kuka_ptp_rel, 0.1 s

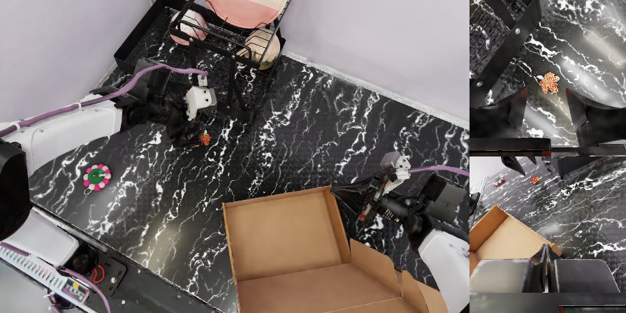R joints 0 118 70 -9 -76 -36, 403 -145 79, 14 97 -20, 92 -20 -34, 0. L joints -2 101 62 -18 32 38, 399 222 61, 45 -54 -71, -77 -64 1, 66. Camera 146 -20 750, 31 17 -94, 45 -89 -1

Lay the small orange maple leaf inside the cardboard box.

L: PTP_REL {A1 0.00, A2 0.00, A3 -0.02, A4 0.05, A5 0.06, A6 -0.11}
L: GRIP(65.6)
